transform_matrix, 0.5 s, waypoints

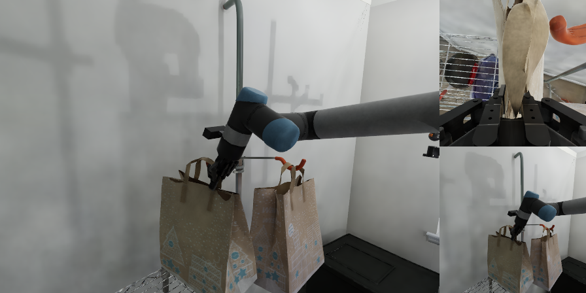R 596 91 348, 41 7 -91, 16 -99 0, 14. Camera 44 609 596, 71 -68 -17, -69 -72 1
matrix: 0.898 0.158 0.412 0.596 0.142 -0.988 0.067 0.091 0.417 -0.002 -0.909 0.348; gripper: 0.014

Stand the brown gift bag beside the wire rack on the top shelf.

matrix: 0.895 0.159 0.417 0.593 0.144 -0.987 0.068 0.097 0.423 0.000 -0.906 0.350; gripper: 0.000
